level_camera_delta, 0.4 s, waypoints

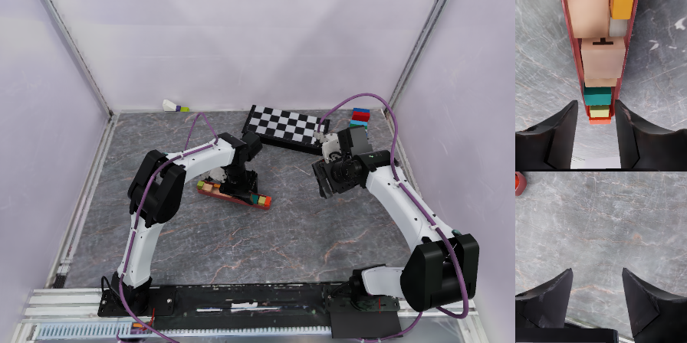R 211 754 467, -22 86 45, 89 -1 45, 58. L -21 868 505, 6 100 -1, 28 -1 96, 39. Camera 906, 0 82 57, 100 0 0

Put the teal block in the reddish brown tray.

R500500500500500500501 L478445498509522501505
